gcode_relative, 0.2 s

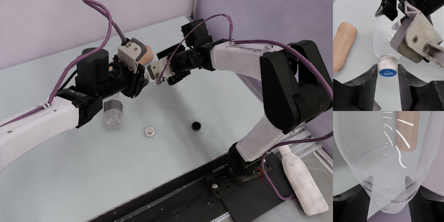R 402 -271 125, 65 39 -66, 69 8 72, 52. L 341 -145 178, 40 -86 -32, -92 -39 -10, 31. Camera -119 -2 700, 50 -25 -83, -44 -90 0

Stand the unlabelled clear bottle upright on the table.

T1 G91 G1 X-1.6 Y0.9 Z-1.2 A0.1 B0.3 C0.2 S11.5
T2 G91 G1 X0.7 Y0.5 Z0.2 A0.0 B-0.2 C0.2 S72.2
